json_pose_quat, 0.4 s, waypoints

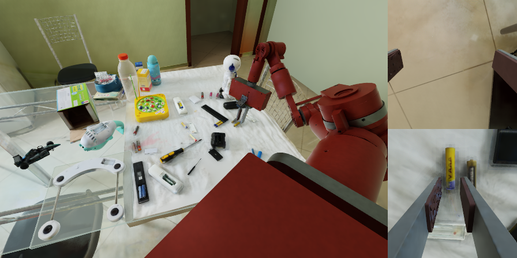R 393 -634 24, 1 15 -99, 100 -6 0, 19. L 196 435 -409, 25 0 -97, 0 -100 0, 94. Base. Head -46 45. Camera 95 -42 585, 51 -50 -70, -71 -71 -1
{"right": {"position": [0.393, -0.634, 0.024], "rotation": [0.053, -0.726, -0.684, -0.054], "gripper": 0.019}, "left": {"position": [0.196, 0.435, -0.409], "rotation": [0.000, -0.992, 0.002, -0.124], "gripper": 0.094}, "base": [0.000, 0.000, 0.000], "head": [-0.801, 0.779]}

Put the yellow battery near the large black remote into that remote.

{"right": {"position": [0.394, -0.633, 0.018], "gripper": 0.018}, "head": [-0.799, 0.779]}
